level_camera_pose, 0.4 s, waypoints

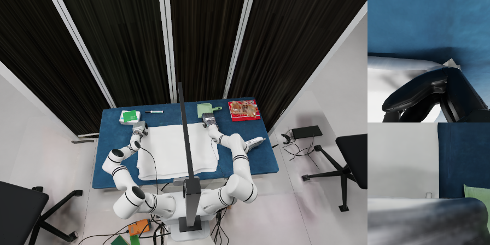R 124 1327 776, -42 91 -6, -14 0 99, 7, tips -18 98 106, -36 110 135, -42 82 97, -58 80 89, -63 82 58. L -279 1326 718, 49 87 7, -14 0 99, 9, tips 5 95 113, 22 106 139, 29 81 92, 42 77 76, 60 72 74. Camera 1334, -1 86 51, 100 2 0
R531832444458591494486500599007t500500500i500500500m500500500r500500500l500500500 L430831430549587507486500599009t500500500i500500500m500500500r500500500l500500500

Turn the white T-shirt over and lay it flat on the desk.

R533797446455589495488500599000 L432797433550587506488500599000
